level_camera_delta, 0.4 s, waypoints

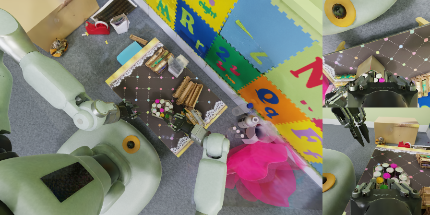R 19 879 114, -71 52 47, 55 -1 84, 27. L -100 824 132, 42 88 21, -45 0 89, 27. Camera 977, 0 99 17, 100 0 0

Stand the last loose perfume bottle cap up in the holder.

R506480495500500500499 L500500500500500500499
